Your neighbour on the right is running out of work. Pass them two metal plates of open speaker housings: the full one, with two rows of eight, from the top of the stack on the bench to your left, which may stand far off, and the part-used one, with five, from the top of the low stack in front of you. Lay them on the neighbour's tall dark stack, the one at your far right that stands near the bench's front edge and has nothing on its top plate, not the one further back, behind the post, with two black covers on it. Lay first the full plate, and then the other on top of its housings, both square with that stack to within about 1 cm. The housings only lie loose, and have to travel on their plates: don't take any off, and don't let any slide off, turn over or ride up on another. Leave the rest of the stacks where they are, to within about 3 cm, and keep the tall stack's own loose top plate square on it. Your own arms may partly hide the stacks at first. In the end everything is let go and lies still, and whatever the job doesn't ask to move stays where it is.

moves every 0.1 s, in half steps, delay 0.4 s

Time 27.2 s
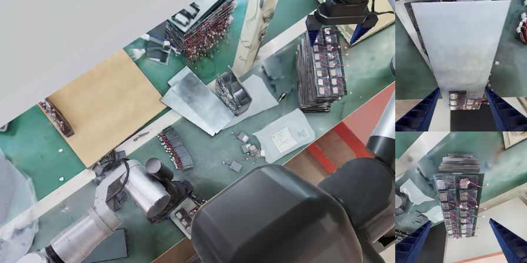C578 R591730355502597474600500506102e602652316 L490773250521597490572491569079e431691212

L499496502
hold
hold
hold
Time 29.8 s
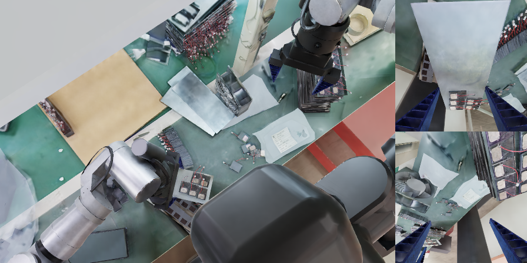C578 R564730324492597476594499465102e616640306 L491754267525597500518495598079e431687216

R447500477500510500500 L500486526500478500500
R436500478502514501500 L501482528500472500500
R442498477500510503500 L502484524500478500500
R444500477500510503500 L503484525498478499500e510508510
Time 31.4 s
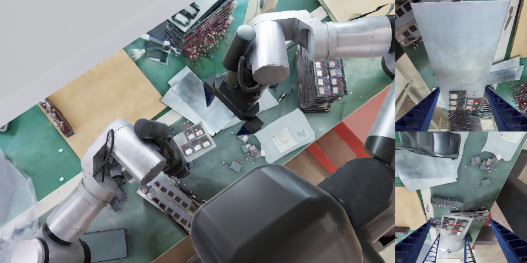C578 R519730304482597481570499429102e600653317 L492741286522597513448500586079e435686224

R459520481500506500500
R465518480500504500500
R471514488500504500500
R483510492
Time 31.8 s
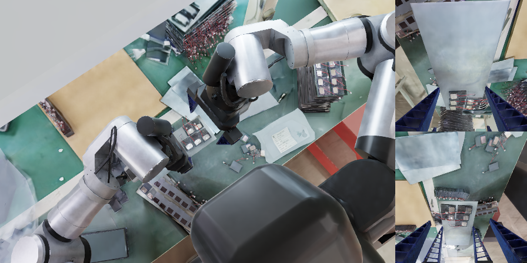C578 R507731299480597484562500422102e589657320 L492739289521597515441500581079e436685226

R488512496
R489514494
R491514493
R492512494
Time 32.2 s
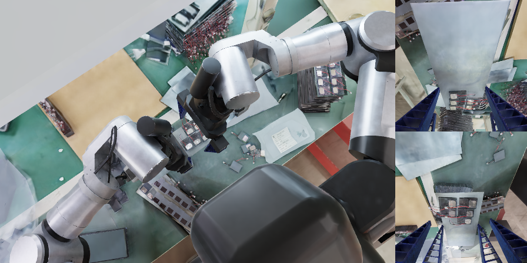C578 R501734295479597484559499420102e583660321 L492739289521597515441500581079e435684226

R494512495 Le496490502
R494512495 Le496488502
R494512495
R494512495
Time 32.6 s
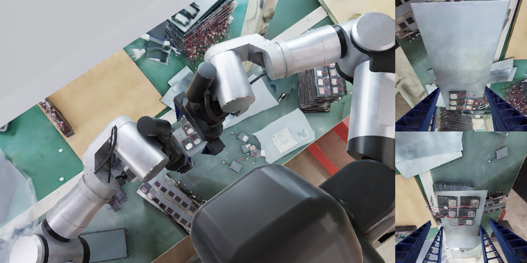C578 R499736294479596484559500420102e581662321 L492739289521597515441500581079e435684226

R495508496
R498504499
hold
hold
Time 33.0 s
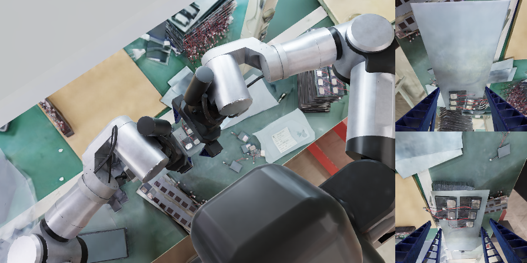C578 R498738293479596484559500420102e580663321 L492739289521597515441500581079e435683226

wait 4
R498502499500502503493
R500506497499502504493
R504504498499500502491
R502502501500500500494
hold
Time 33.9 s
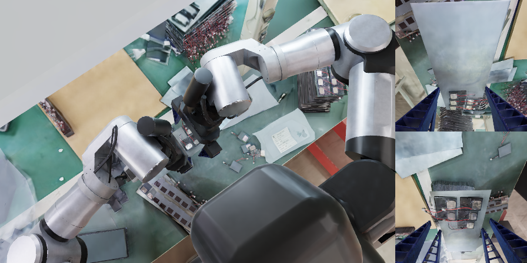C578 R497739293479596484559500419101e579664321 L492739289521597515441500581079e435683226

hold
hold
hold
hold
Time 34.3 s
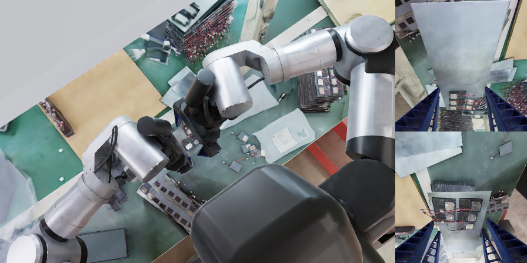C578 R497740293478596484559500419092e580664321 L492739289521597515441500581079e435683226

hold
R500500500500500500479
R500500500500500500479
R500500500500500500489
R500500500500500500492
R500500500500500500492
R500500500500500500492
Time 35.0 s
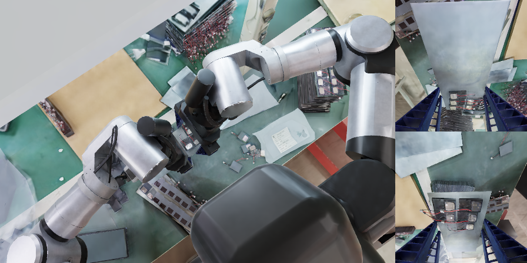C578 R497740293478596484559500419081e580664321 L492739289521597515441500581079e435683226

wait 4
L500500500500500500519
L500500500500500500519
L500500500500500500511
hold
hold
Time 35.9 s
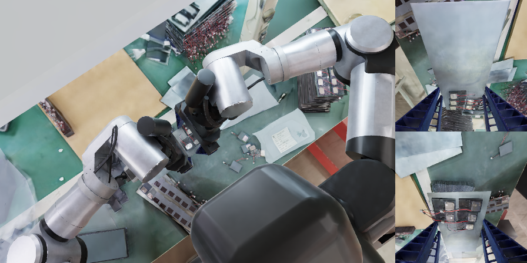C578 R497740293478596484559500419079e580664321 L492739289521597515441500581082e435683226

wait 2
L498478499500500500506
L495454496500500500506
R514496505500498500490 L494446501
R527496508500496500490 L496452499
R546494516500492500490 L496472499
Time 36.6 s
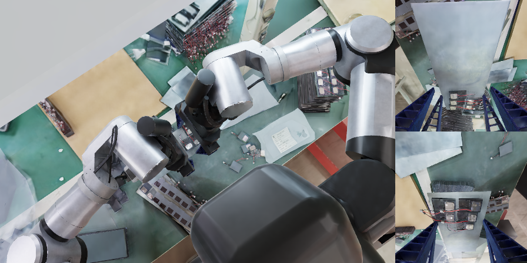C578 R497740293478596484559500419079e580664321 L492739288521597515441501581098e434682226

R561490519500490500490 L496490499
R552492521500492500490 L497498498e493484499
R551492517500492500490 L497498498e491480498
R559490518500490500490 L496498499
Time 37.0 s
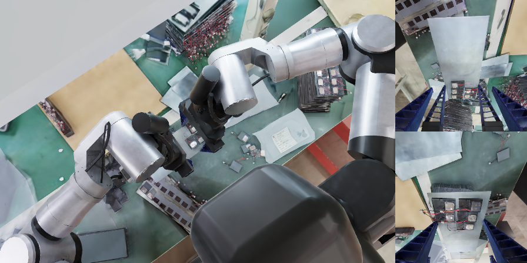C578 R502740294478596483561500421079e584663320 L491729288521597515441500580102e433678227

R567490522500490500490 L497498498
R539494512
R539496512500494500490 L498496499
R555492517500488500490 L497494498
